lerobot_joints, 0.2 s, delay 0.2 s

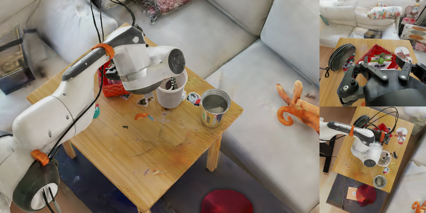R joints 9 27 -17 -82 57 100 76, 706 137 132, 8 75 -65, 99 -10 0, 88. Camera 134 -441 1180, 42 29 -86, 57 -82 0
{"j1.pos": 8.8, "j2.pos": 26.8, "j3.pos": -16.7, "j4.pos": -82.4, "j5.pos": 57.2, "j6.pos": 100.1, "j7.pos": 75.8, "grip.pos": 100}

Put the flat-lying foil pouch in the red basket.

{"j1.pos": 8.4, "j2.pos": 26.6, "j3.pos": -17.5, "j4.pos": -80.9, "j5.pos": 56.9, "j6.pos": 98.3, "j7.pos": 76.7, "grip.pos": 100}
